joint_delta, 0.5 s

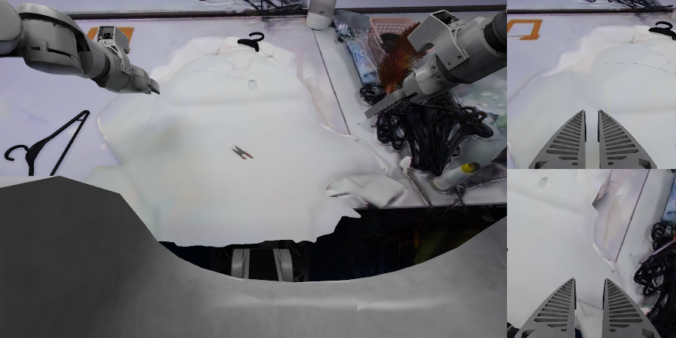R joints 105 -88 -175 -125 112 -65 -23, 293 -299 264, 33 16 -93, 43 -90 0, 49. L joints -66 83 159 -121 -112 20 37, 435 353 213, 62 2 -78, 2 -100 0, 21. Base. Head 0 60. Camera -110 26 653, 50 1 -87, 0 -100 -1

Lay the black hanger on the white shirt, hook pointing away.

R500500500500500500500502 L500500500500500500500501 B505523500 E500499
